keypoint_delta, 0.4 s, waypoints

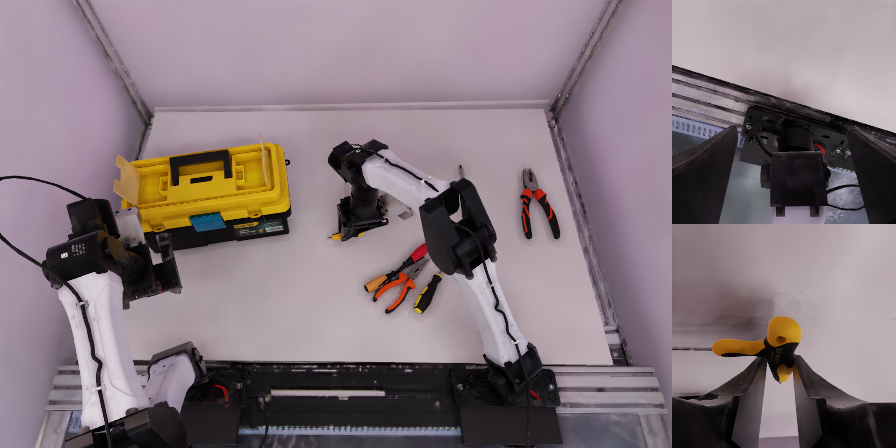R -8 942 517, -5 99 -9, 22 -8 -97, 23. L -364 779 307, -10 94 32, 95 0 30, 88. Camera 975, -3 87 50, 100 3 0

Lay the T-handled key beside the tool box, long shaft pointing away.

R501515496505502509512495477 L499500502505500498496500496
